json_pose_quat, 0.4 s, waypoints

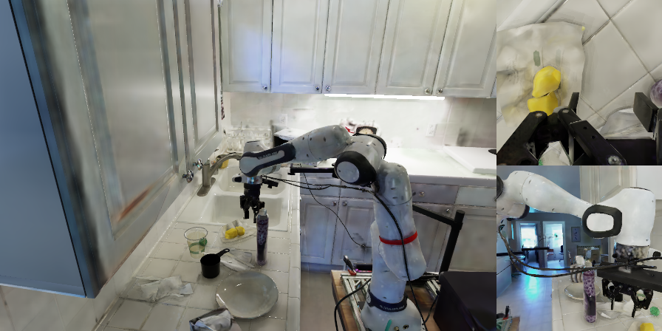R 482 -314 105, 3 18 -98, -65 75 12, 54. Camera 473 861 820, 2 -93 -37, -100 -2 0
{"arm": {"position": [0.482, -0.314, 0.105], "rotation": [0.044, -0.343, 0.935, 0.081], "gripper": 0.054}}

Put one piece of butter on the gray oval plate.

{"arm": {"position": [0.568, -0.328, 0.089], "rotation": [-0.001, -0.449, 0.894, 0.002]}}
